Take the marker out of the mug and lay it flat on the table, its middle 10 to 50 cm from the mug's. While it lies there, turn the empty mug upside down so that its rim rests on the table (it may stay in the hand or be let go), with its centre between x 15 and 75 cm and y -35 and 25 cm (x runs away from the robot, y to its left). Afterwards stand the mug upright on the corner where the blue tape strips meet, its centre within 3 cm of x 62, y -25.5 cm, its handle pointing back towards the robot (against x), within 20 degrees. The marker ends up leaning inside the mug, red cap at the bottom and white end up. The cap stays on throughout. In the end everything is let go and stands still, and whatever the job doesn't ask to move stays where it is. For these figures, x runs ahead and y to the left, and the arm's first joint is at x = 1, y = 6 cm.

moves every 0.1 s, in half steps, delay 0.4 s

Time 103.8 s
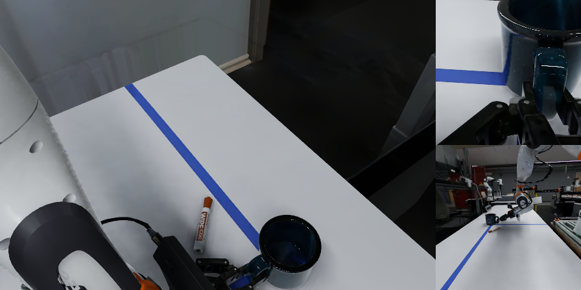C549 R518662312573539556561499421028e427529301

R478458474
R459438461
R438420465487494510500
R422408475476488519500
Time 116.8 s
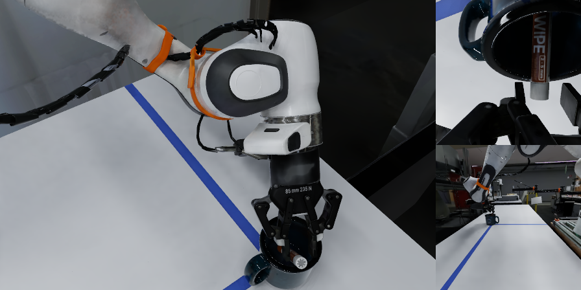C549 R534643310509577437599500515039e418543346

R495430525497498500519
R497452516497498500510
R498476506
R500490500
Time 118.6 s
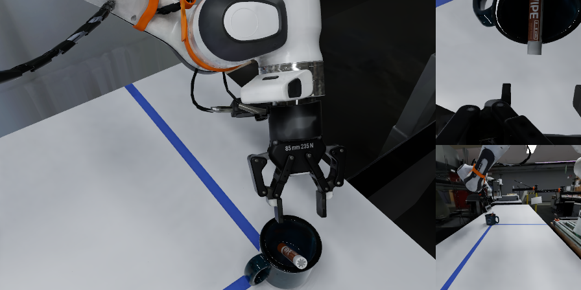C549 R532626316509576436599501515061e413536347

R503500505
R505500504
R503500503
hold
hold
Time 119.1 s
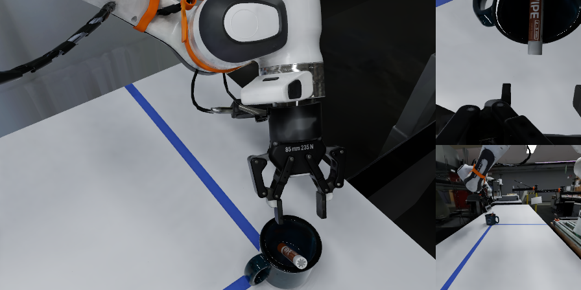C549 R532626316509576436599500515061e413536347

hold
hold
hold
hold
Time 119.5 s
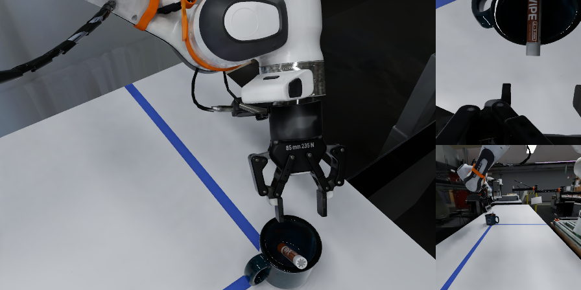C549 R532626316509577436599500515061e413536347

hold
hold
hold
hold
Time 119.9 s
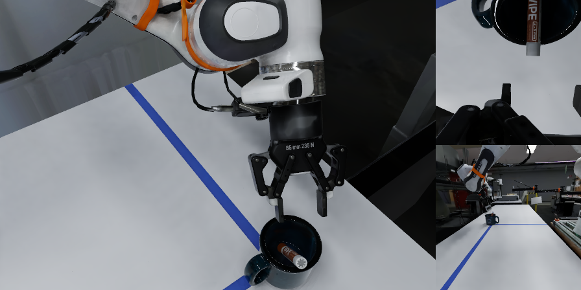C549 R532626316509577436599500515061e413536347

hold
hold
hold
hold
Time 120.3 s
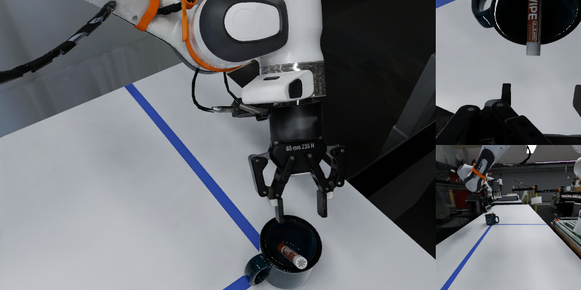C549 R532626316509577436599500515061e413536347

done
